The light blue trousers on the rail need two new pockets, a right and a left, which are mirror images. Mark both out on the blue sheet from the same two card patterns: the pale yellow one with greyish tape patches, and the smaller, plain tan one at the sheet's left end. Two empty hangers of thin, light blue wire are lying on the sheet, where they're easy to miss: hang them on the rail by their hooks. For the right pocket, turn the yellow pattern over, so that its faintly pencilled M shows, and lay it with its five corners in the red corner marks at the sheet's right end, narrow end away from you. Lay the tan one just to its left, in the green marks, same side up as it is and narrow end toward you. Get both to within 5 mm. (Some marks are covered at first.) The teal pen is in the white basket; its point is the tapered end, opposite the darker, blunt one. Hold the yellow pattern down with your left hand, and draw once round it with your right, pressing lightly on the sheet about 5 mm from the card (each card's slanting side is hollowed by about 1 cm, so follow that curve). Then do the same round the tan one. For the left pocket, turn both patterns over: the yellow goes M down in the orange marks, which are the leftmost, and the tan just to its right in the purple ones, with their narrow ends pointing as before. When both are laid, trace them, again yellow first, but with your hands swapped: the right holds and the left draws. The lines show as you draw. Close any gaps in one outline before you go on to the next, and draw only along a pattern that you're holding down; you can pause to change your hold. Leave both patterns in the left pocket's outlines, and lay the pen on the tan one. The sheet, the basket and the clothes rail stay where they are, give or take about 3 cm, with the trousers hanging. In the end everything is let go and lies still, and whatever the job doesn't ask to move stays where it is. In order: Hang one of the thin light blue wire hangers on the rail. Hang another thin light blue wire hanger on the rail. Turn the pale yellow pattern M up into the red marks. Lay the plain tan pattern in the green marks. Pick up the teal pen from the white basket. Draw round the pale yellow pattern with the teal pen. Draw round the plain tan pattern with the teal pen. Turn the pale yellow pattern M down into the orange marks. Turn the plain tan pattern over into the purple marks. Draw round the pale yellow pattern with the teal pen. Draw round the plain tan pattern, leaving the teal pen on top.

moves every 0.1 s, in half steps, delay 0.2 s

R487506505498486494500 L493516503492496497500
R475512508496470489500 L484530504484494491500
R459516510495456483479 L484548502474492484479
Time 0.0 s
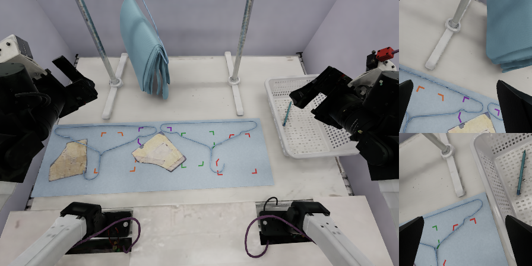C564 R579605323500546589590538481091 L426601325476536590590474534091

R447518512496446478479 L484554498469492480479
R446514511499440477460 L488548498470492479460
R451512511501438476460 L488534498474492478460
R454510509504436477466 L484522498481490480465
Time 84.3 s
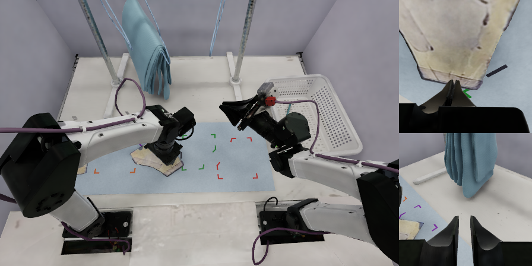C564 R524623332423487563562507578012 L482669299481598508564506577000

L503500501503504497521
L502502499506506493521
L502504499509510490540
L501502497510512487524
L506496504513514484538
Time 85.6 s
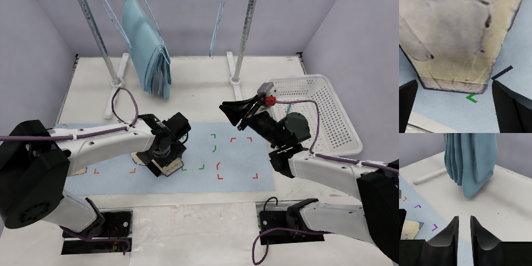C564 R524623332423487563562507578012 L481672299488598514569498573082

L504508499
L502508499
L501508497
L501508497
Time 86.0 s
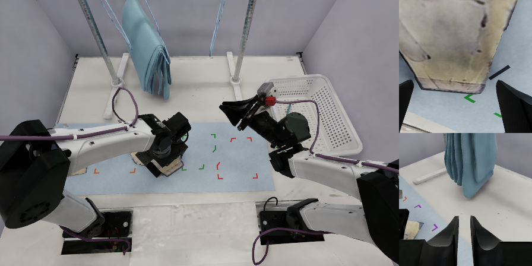C564 R524623332423487563562507578012 L481672299489598515569497572090

L501508497
L501506497
L501504497
hold
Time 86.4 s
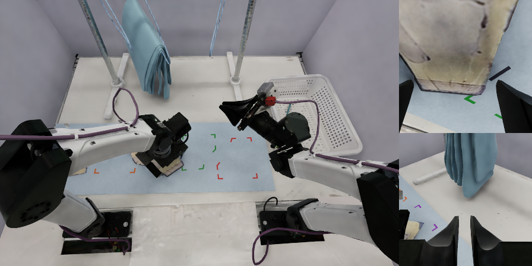C564 R524623332423487563562507578012 L481673299489598515569497572090

hold
hold
hold
hold
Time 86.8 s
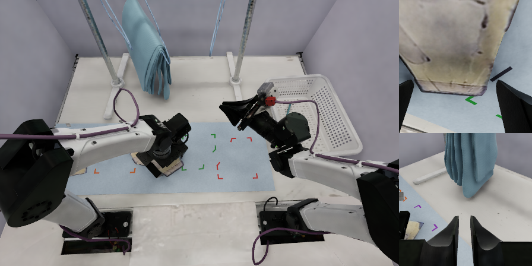C564 R524623332423488563562507578012 L481673299489598514570497571090

L499504498498500501500
L497510497497500503500
L496514495
L496518495495500504500
L497512497
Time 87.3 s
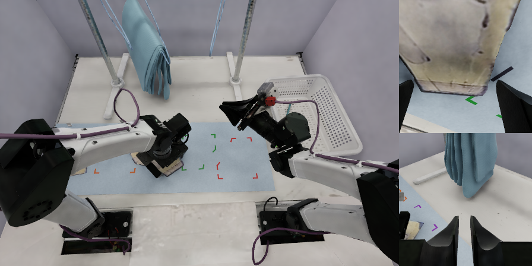C564 R524623332423488563562507578012 L481674298489598513570498571090

L497506499
L499508498
L499506498
L499506498
L499506498
L499506498
L499508498
L497508499499500503460
L497506499499500503460
